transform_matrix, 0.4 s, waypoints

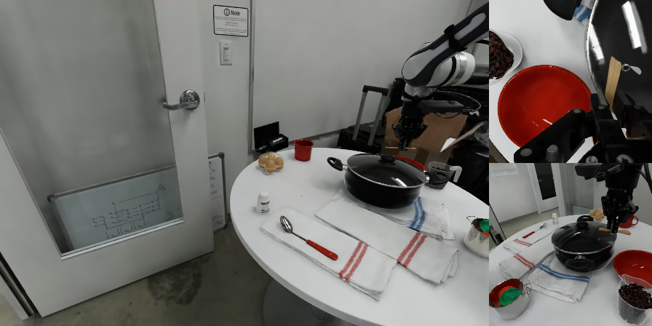R 633 -234 161, -9 7 -99, 45 89 3, 10. Camera 329 714 500, 72 -53 -46, -59 -81 1
matrix: -0.888 0.450 -0.090 0.633 0.445 0.892 0.075 -0.234 0.114 0.027 -0.993 0.161; gripper: 0.010

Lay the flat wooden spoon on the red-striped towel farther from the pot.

matrix: -0.975 0.224 0.006 0.618 0.224 0.974 0.037 -0.096 0.003 0.037 -0.999 0.199; gripper: 0.000
